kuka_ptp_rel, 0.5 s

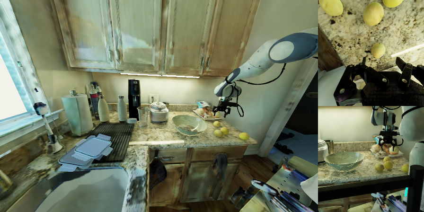R joints 9 32 -30 -112 24 139 4, 578 -214 109, -1 -1 -100, 65 76 -1, 88. Camera 93 692 473, 86 -40 -33, -41 -91 5

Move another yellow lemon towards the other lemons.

PTP_REL {A1 -2.60, A2 6.08, A3 3.63, A4 1.16, A5 3.88, A6 4.72, A7 -2.38}
GRIP(87.8)
